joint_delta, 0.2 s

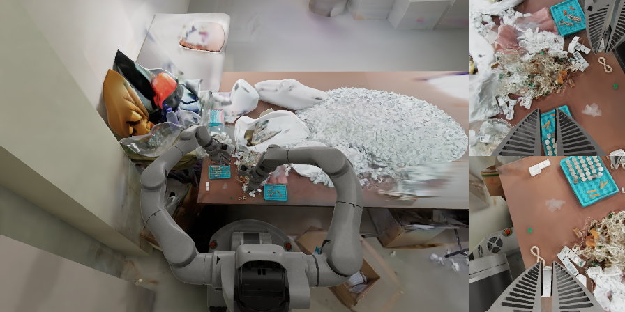R joints 38 -17 -129 -92 101 -42 9, 480 28 67, 5 26 -96, 94 -33 -5, 15. L joints -17 43 99 -70 -21 3 -64, 627 135 126, 10 -37 -92, -94 28 -21, 23. Camera -131 50 1296, 57 3 -82, 2 -100 -3

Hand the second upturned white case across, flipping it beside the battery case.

R504355497403400590540499 L525537473504434456488501
